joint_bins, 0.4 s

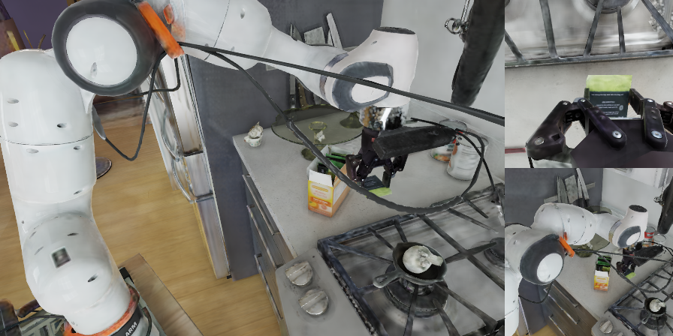R joints -3 16 -19 -104 7 120 -86, 594 -213 112, -1 0 -100, -88 48 0, 59. Camera 38 -491 576, 50 67 -55, 75 -65 -10

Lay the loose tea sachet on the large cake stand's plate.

140 121 128 160 124 90 201 55
